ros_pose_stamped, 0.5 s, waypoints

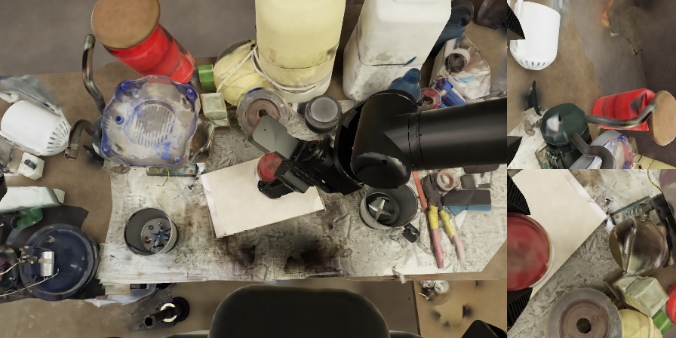R 377 17 116, 25 43 -87, 86 -50 0, 75. L 369 553 223, 72 -38 -58, -47 -88 0, 94. Camera 145 6 868, 29 6 -95, -1 -100 -7
right_pose: {position: {x: 0.3769, y: 0.0167, z: 0.1158}, orientation: {x: -0.837, y: -0.481, z: -0.226, w: 0.128}}
right_gripper: {position: 0.0747}
left_pose: {position: {x: 0.3694, y: 0.5533, z: 0.2225}, orientation: {x: 0.862, y: -0.214, z: 0.446, w: 0.109}}
left_gripper: {position: 0.0944}

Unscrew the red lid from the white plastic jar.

right_pose: {position: {x: 0.3762, y: 0.0169, z: 0.1077}, orientation: {x: -0.837, y: -0.481, z: -0.226, w: 0.127}}
right_gripper: {position: 0.0334}
